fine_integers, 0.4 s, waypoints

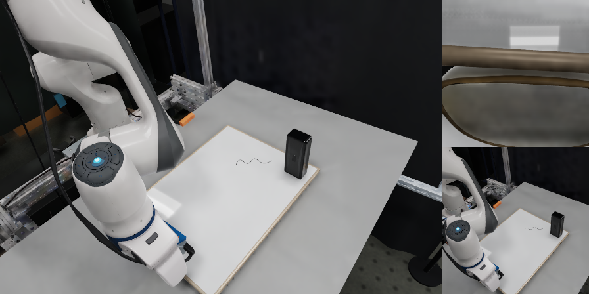R 432 -230 21, 0 0 -100, 100 -5 0, 67. Camera 761 -332 582, -50 53 -68, 78 61 -10
43209,-22965,2069,22801,21606,-55,6657

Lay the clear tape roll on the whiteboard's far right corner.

43203,-22911,2207,22835,21638,-27,5155
